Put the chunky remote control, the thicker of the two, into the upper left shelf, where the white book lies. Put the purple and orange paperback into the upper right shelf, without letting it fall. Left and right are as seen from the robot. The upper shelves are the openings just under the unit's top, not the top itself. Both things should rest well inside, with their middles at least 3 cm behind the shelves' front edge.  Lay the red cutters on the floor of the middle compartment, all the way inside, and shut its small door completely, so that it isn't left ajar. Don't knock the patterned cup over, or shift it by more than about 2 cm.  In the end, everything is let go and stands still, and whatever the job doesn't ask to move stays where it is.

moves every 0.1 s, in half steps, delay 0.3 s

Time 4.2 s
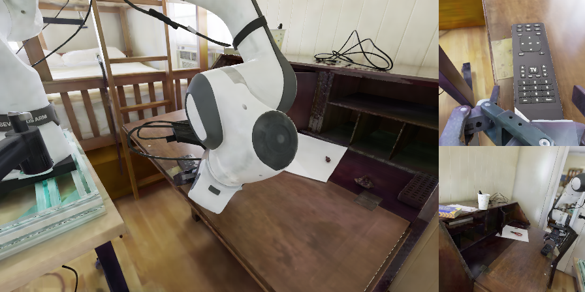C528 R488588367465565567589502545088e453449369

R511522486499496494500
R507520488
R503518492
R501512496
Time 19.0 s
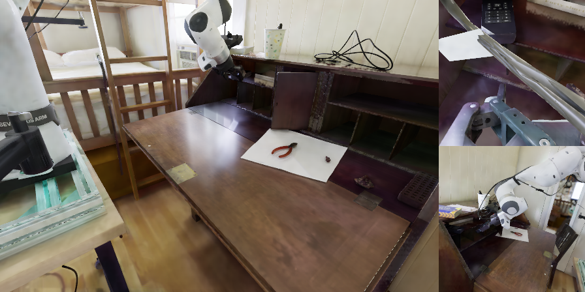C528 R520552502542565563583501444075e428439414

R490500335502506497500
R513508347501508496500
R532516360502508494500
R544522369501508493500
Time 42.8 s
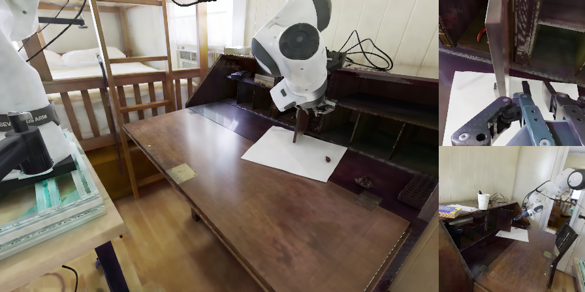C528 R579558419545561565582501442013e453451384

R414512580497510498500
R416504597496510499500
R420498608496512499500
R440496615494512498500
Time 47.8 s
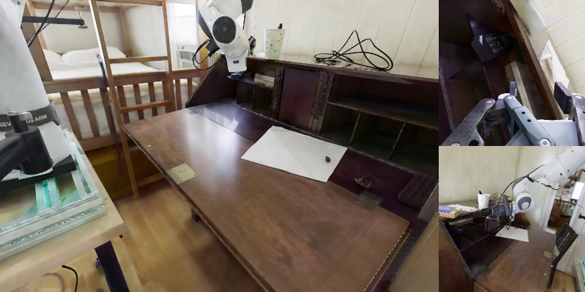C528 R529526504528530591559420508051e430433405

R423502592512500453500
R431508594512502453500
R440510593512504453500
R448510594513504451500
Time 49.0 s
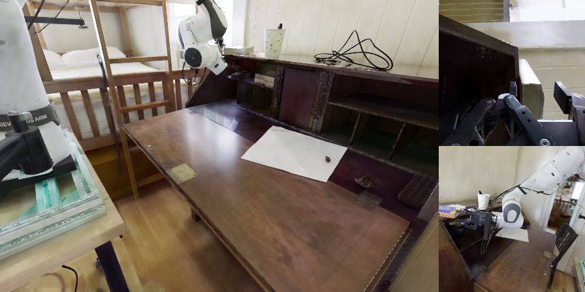C528 R506522542533500595502400499051e426440419

R495504493
R494504495
R494504495
R495502496
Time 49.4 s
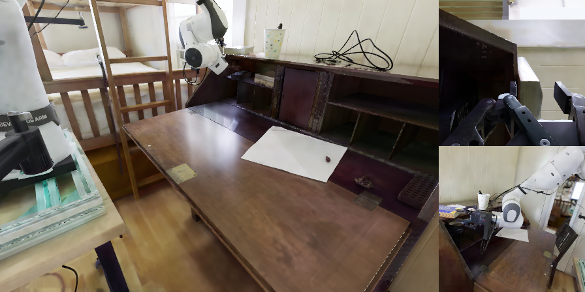C528 R507522541533500594500400500051e426440419

R497500498
R497498498
R498496499
R498496499
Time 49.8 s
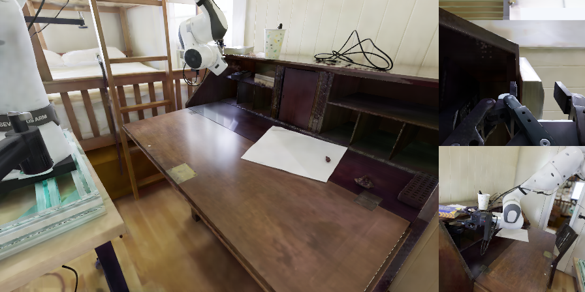C528 R507522541533500594500400500051e426440419

R504494511
R511494521
R517494534
R522496540
R523504541
R523512541
R518516535
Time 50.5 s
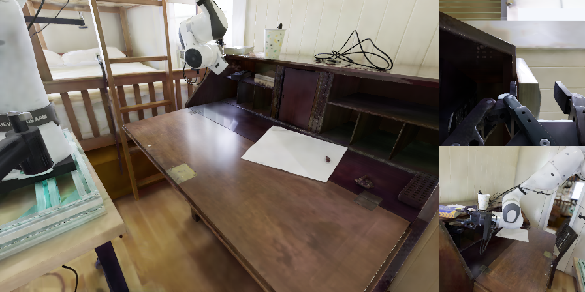C528 R507520543533498595499400498051e426441420

R515516527495500503500e514524511
R511516521495500503500e514520508
R511514519495500503500
R512516514
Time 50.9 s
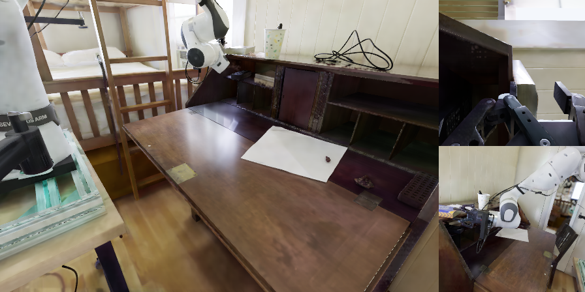C528 R509520546533497595499400498051e427443421

R512516514
R509512512
R504508508
R501504506
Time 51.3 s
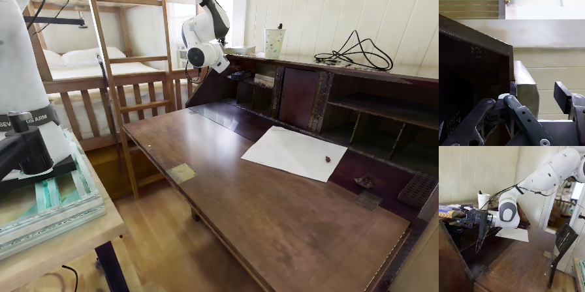C528 R509521547533499594500400499051e428444421

hold
hold
R497498498
R497498498
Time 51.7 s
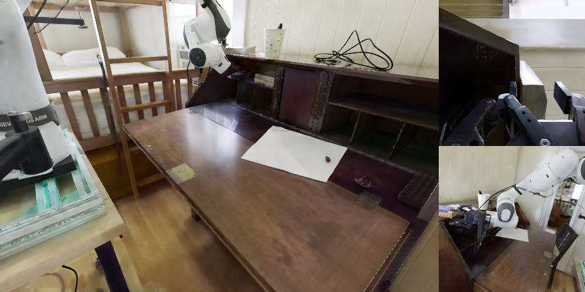C528 R510522548533500594500400500051e429445422

R497498498
R497498498
R498498496
R498498496
R498498496
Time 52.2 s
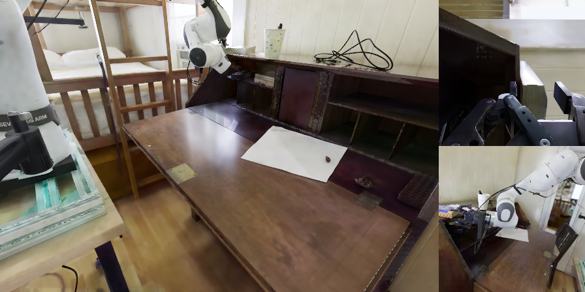C528 R510522548533500595500400500051e429445422

R497498498
R497498498
R497498498
R497498498
R497498498
R497498498
R497498498
R497498498500500500460
R498496499500500500460
R498496499500500500460
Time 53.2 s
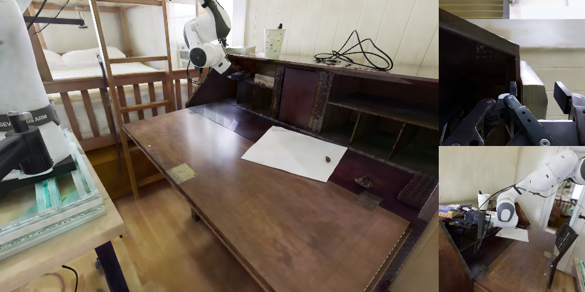C528 R510522548533500595500400500051e429445422

R498498499500500500462
R500498500500500500469
R500498500500500500469
R500498500500500500469
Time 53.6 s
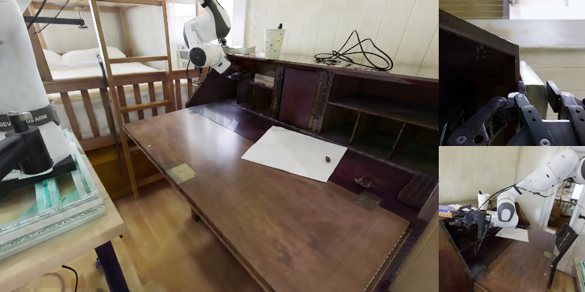C528 R510522548533500595500400500032e429445422

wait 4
R496498486
R491498473
R487498459
R484498449
R488498460
R492498471
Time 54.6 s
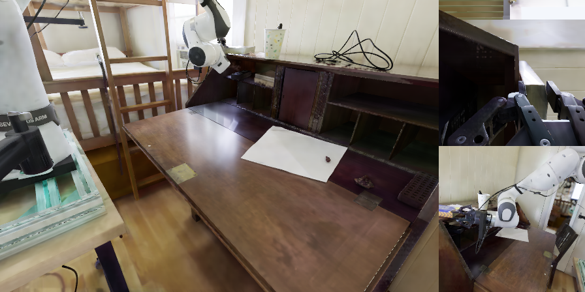C528 R509522546533501594501400501032e428443421

R495498483
R496498492
R498498496
hold
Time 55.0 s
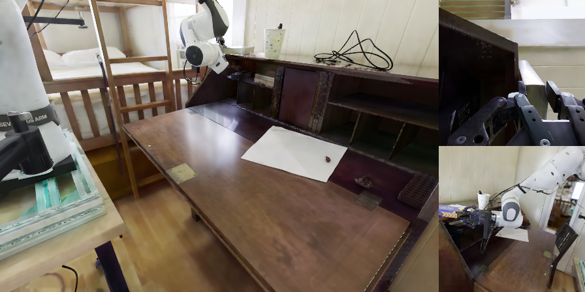C528 R508522541533502594502400501032e427440418

hold
R503498500
R504496501
R504496501
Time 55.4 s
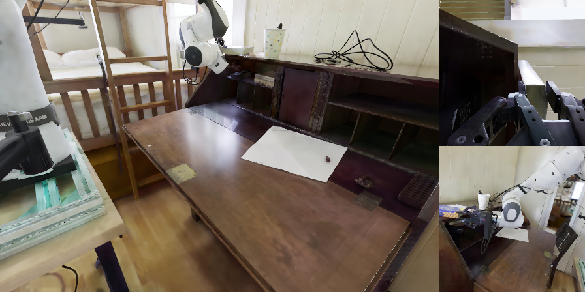C528 R507522541533501594502400501032e427440418

R505494504
R503496502
R503496502
R503498502
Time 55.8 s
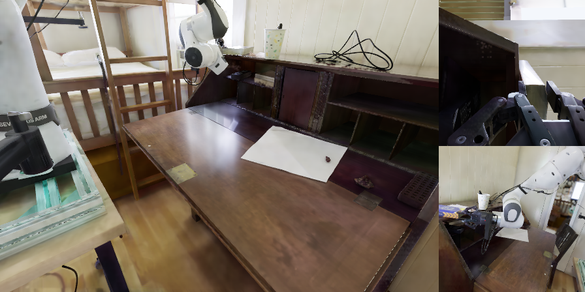C528 R507522541533501595501400500032e427440418

R503498502
R503498502
R503498502
hold
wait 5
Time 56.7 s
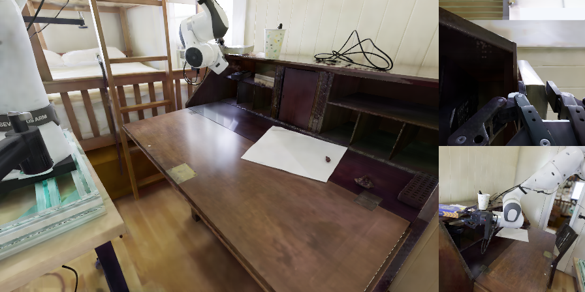C528 R507521541533500595500400500032e427440418

hold
R502504501500500500529
R502504501500500500529
R502504501500500500529
R500506500500500500521
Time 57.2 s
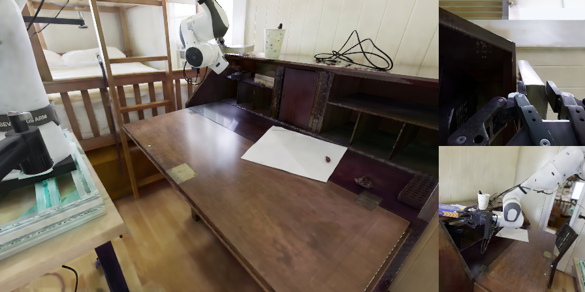C528 R507521541533500595500400500032e427440418

R498508499499500502512
R497512498
R497512498
R497510498
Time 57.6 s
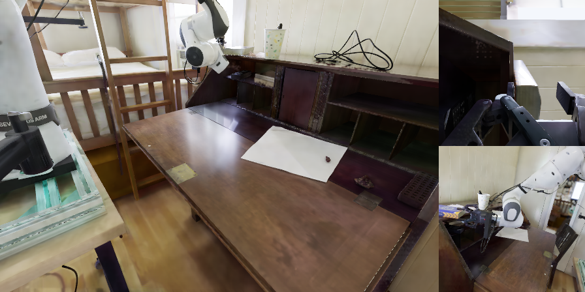C528 R508520541533499595500400499061e427440418

R498508499
R498504499
hold
hold
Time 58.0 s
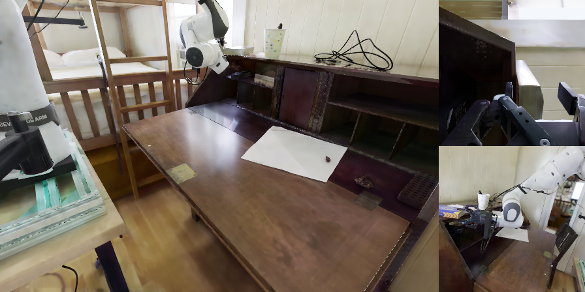C528 R508521541533500595500400500060e427440418

hold
R506500505
R513500510
R519500515
R526500518
R530504521
R530508521
R522508517
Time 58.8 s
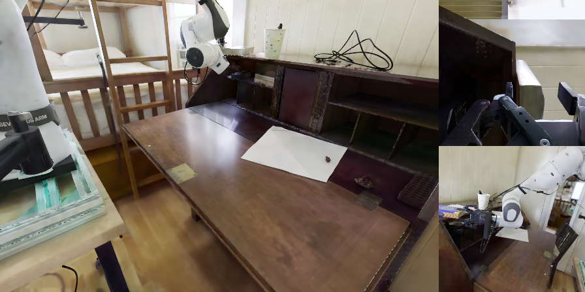C528 R509521542533499595500400499060e428441419

R516508515
R511506511
R508504509
R507502508
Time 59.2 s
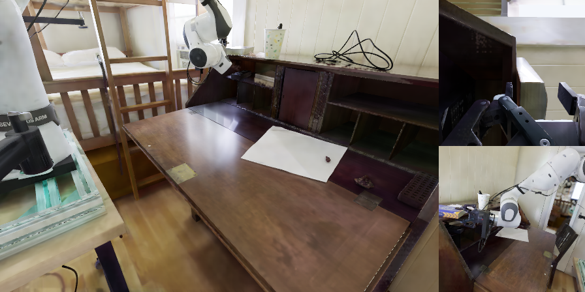C528 R511521543533499595499400499060e429443419

R508502506
R505502507
R503502505
R500502503
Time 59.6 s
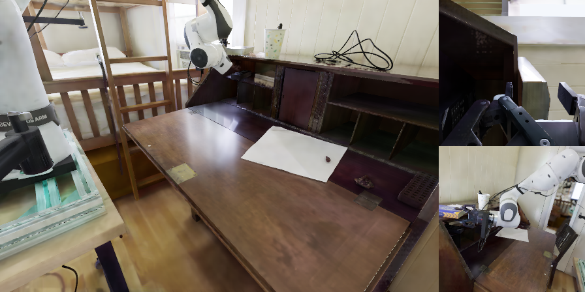C528 R512521544533500595500400500060e429444420

hold
hold
hold
hold
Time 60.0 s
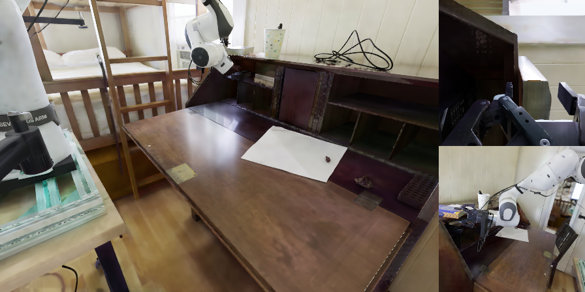C528 R513521544533500595501400500060e429444420

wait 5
R501500498500502500460
R501500498500502500460
R500500500500502500460
R500498500500502500460
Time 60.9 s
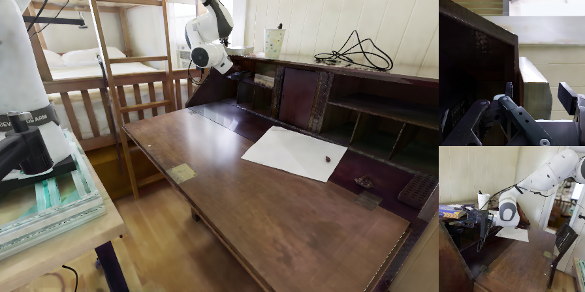C528 R512522545532500595501400500057e429444420

R501498498501502498462
R501498498501502498469
R501498498501502498469
R501498498501500498469
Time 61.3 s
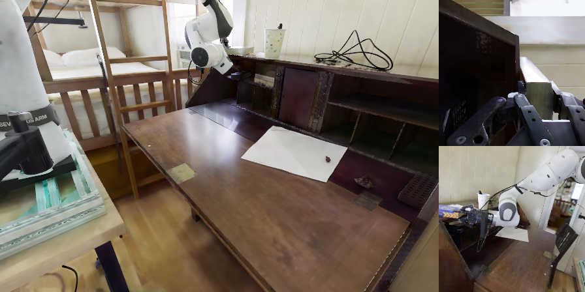C528 R512522545532501595501400500032e429444420

hold
hold
hold
hold
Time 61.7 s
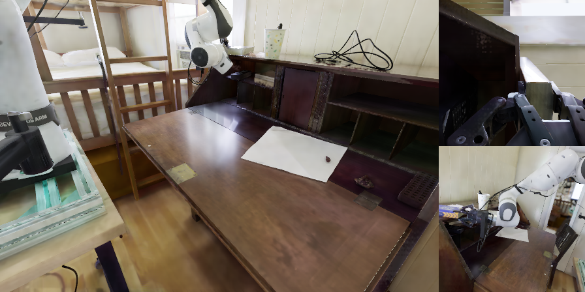C528 R512522545533501594501400500032e429443420

R495470493
R489444489
R458426469500500500490
R427412450
R392424420496500502490
R365438396
R350458374
R341470359
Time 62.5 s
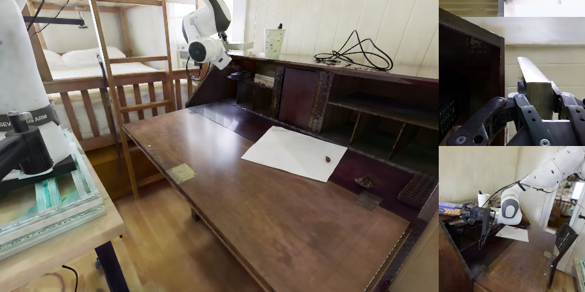C528 R508514541533500594501400500032e424437416

R364478347
R387482340502500497490
R441488329505506497490
R488490322505510497490
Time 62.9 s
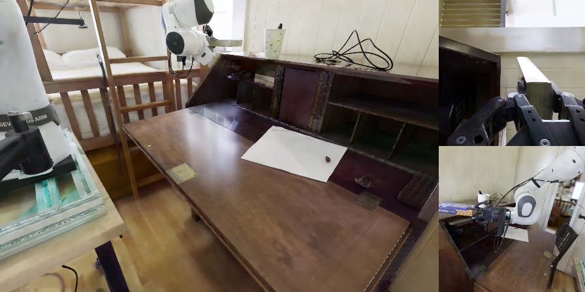C528 R489513525533504594502400503032e414424405

R521496318507510495490
R537500320505508494490
R544504328507506495490
R548506336505506497490
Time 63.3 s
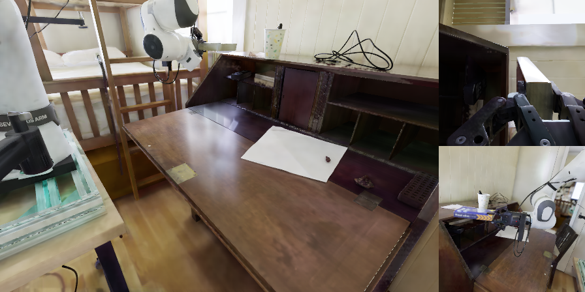C528 R486516500539505592503400504032e408418395

R558510349506510499490
R569516361506512499490
R582524374507514501490
R591534381507516501490
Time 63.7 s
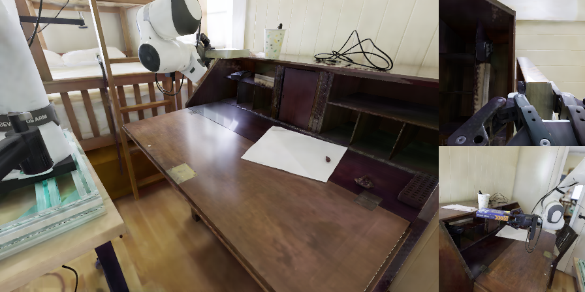C528 R497521473546504589501400504032e410417388

R599544387507516501490
R608550392506516502490
R615552392504516501490
R620554393504516501490
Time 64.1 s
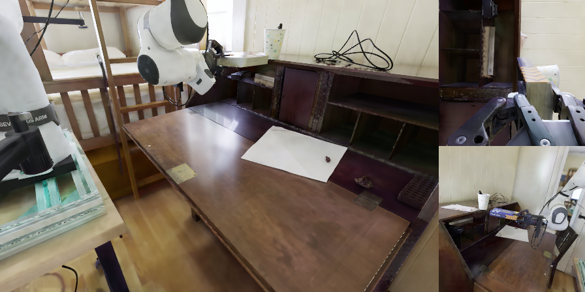C528 R509525454555503583501400503032e415419386

R620554393506516499490
R623554393507516501490
R625552393507516501490
R631548392507518501490
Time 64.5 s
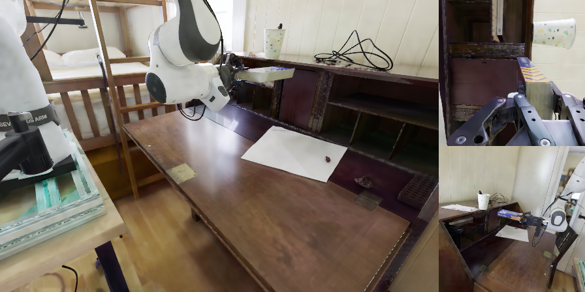C528 R526533434566504575501400504032e426424387

R637538394508514499490
R642530398508510499490
R649522398508506499490e579582468
R652520398508506499490e577586464
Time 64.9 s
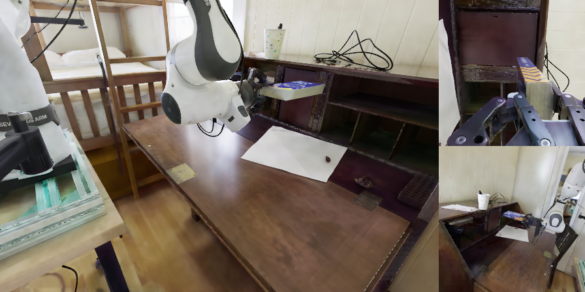C528 R546542413575504566502400505032e440434385

R610516434507502501490
R568514469506498502490
R532512502505494504490
R513506516503494505490
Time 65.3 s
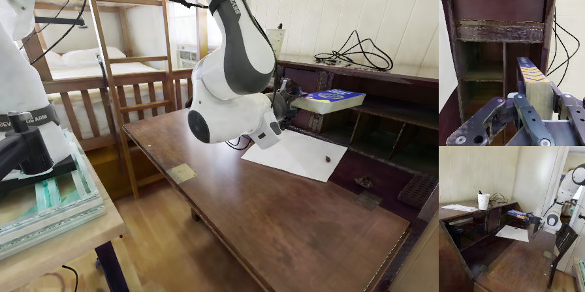C528 R566544396579501561500400503032e448443383

R508500516505494504490
R504498514505494504490
R505498509505496504490
R503500502
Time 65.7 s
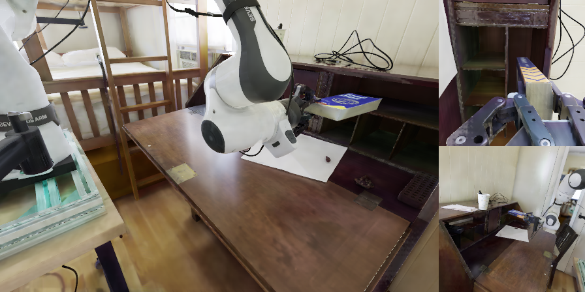C528 R569546395579501561500400502032e452447382

hold
R501502496
hold
hold
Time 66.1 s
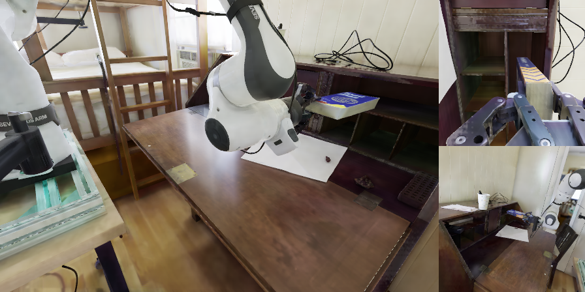C528 R570545397578502563501400501032e452448381

hold
hold
hold
hold
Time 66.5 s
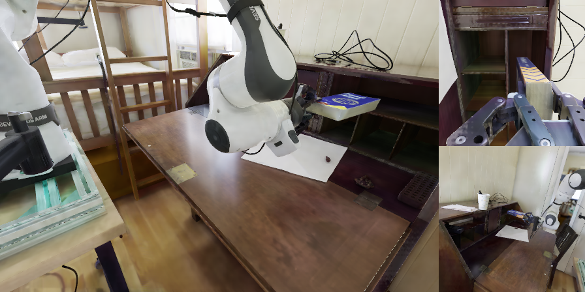C528 R570546396578501562502400500032e452448381

hold
R529500525
R561500548
R588502569
R605504580
R611508582
R612512581
R607516571
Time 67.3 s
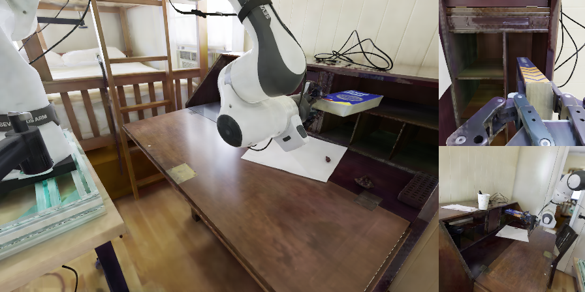C528 R579544404577502563502400501032e454452383

R602518565
R591520556
R581522549
R574522545e526582505
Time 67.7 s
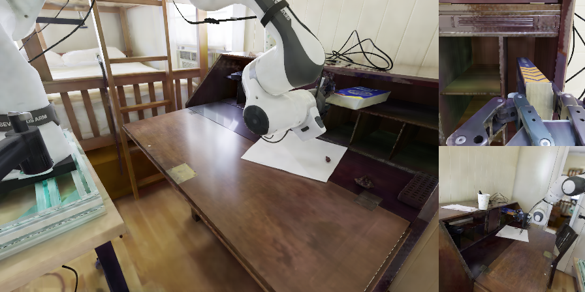C528 R593545416577502563502400501032e458460387

R568522543e524582501
R554522532
R539524518
R528526509
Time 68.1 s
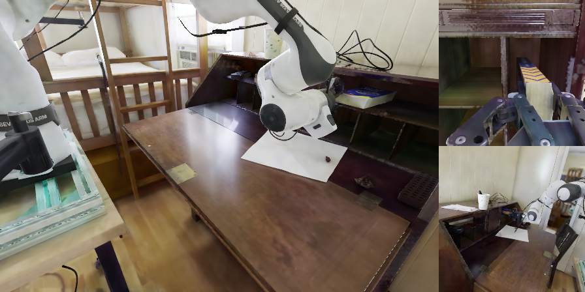C528 R603547423577502563502400501032e461469389

R521528506
R516520505
R512514507
R511508506
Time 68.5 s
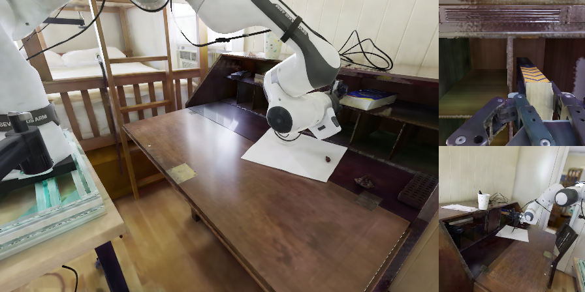C528 R607550425578502563502400501032e462475389

R508504506
R506504505
R506504505
R505504504
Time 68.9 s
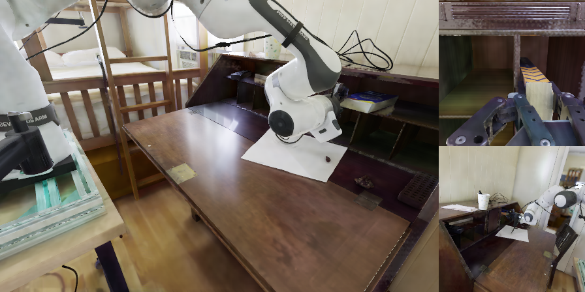C528 R607551425577502563502400501032e463478389

R503504502
hold
hold
hold
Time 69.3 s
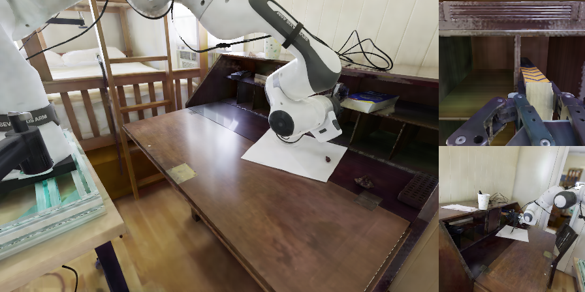C528 R608551426578501563502400500032e463478389

R500502500501500498532
R500502500501500498532
R500502500500500497532
R499504502498500499524
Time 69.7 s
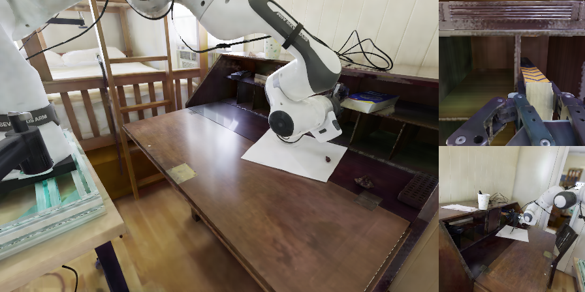C528 R608551426578501563502400500032e463479389

R497506500498498499515
R496508499498500499506
R496506499
R496504499
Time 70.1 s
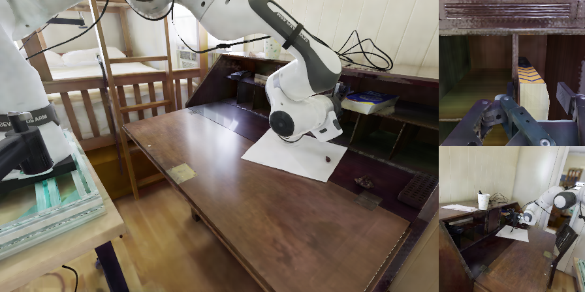C528 R609550426578500562501400499064e463479389

hold
hold
hold
hold
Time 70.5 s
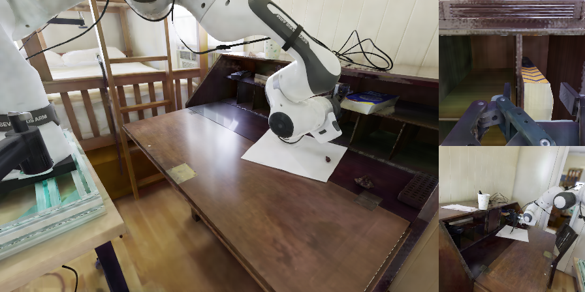C528 R608552426578501562501400500064e463480389

hold
R481500488
R464500474
R447496458
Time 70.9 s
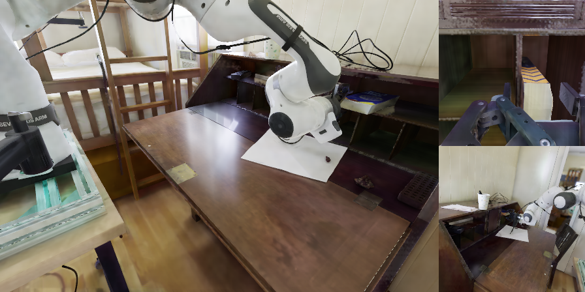C528 R608551426578500562500400500064e463479388

R432486447
R414472435
R397462427
R415464446
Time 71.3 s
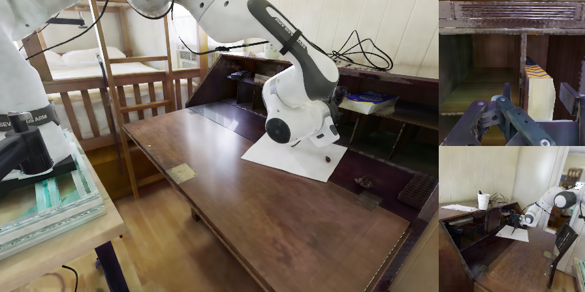C528 R604553422578499563499400499064e463476387

R435472469498498506500
R456480491498496506500
R468488502496496505500
R475492506496496505500
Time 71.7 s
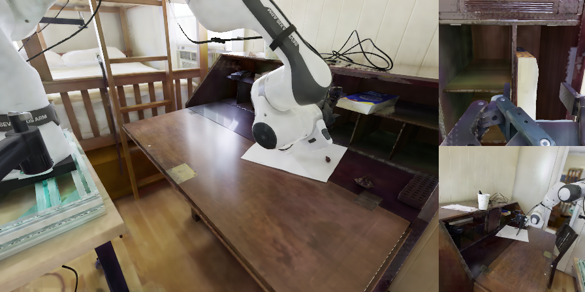C528 R596550412579498561498400499064e461467384

R479494507496496505500
R483494505498496503500
R492494501
R497498498
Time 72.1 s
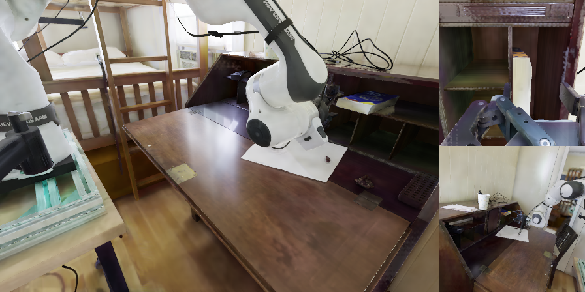C528 R593549412579499562500400499064e460463384

hold
hold
hold
hold
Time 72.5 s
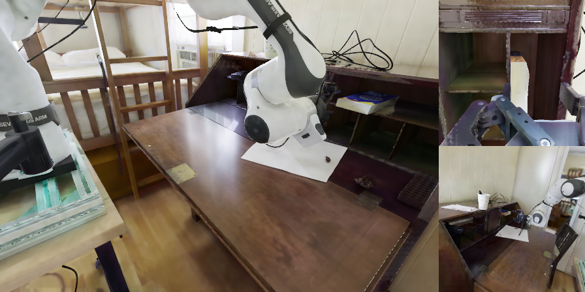C528 R591548412578500563500400500064e459461384

hold
hold
hold
hold
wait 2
